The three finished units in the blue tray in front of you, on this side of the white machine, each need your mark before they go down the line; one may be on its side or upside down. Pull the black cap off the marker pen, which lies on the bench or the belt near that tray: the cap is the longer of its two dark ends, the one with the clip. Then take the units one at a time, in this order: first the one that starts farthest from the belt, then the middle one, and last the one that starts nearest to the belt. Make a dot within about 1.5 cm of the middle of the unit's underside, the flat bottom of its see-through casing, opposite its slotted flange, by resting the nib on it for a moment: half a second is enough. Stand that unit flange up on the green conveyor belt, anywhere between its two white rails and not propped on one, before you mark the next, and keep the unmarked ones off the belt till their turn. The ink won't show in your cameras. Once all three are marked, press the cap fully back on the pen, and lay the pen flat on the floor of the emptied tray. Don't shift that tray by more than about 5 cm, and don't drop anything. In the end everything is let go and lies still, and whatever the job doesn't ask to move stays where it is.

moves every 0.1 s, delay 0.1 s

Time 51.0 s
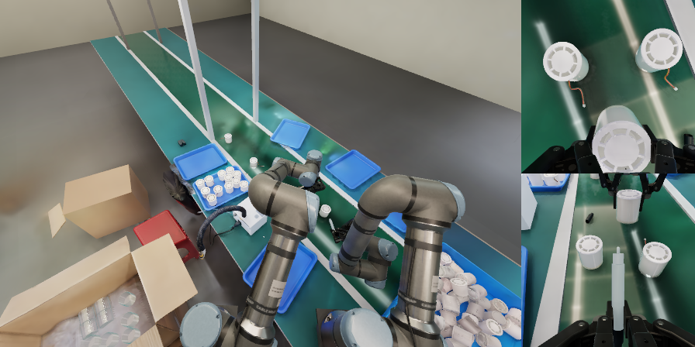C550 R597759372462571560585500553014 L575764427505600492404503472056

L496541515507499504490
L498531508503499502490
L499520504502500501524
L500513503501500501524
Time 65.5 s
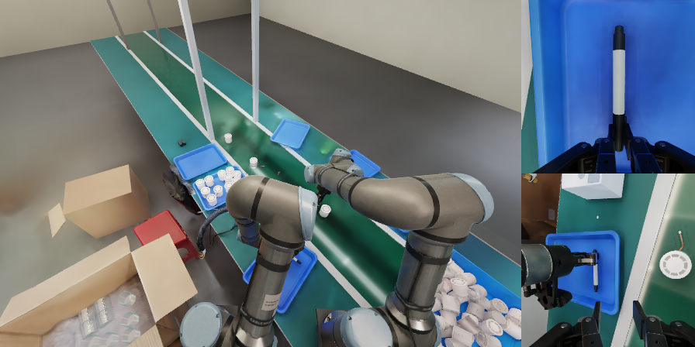C550 R566729382468585458552553567040 L532778352500600500439500421014

L500502500500500500519
hold
hold
hold
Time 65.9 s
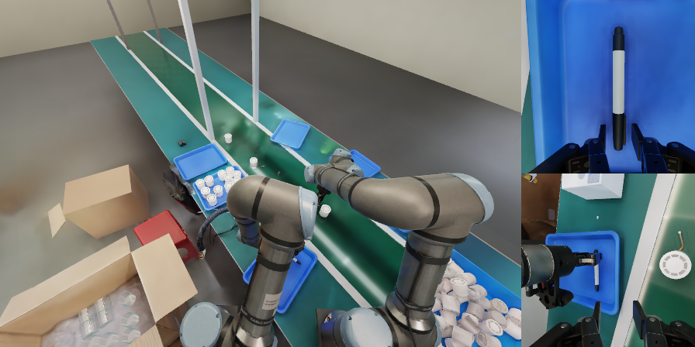C550 R566729382468585458552553567040 L532779352500600500439500421033

hold
L500489500
L500478500
L500462500500500500540
L500449500500500500540
L500434499500500500540
L500423499500500500540
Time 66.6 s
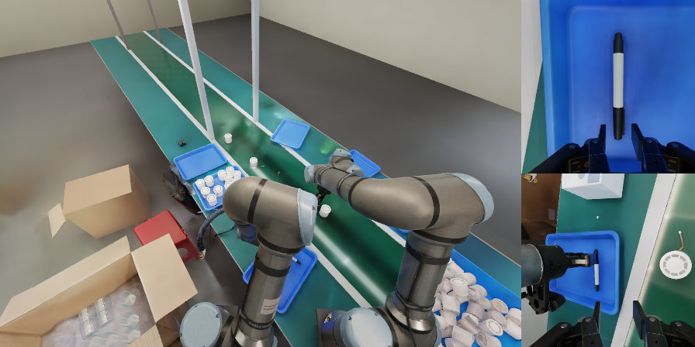C550 R566729382468585458552553567040 L532772352500600500439500421037

L500427499500500500540
L499435499500500500530
L499454498500500500515
L499470499500500500514
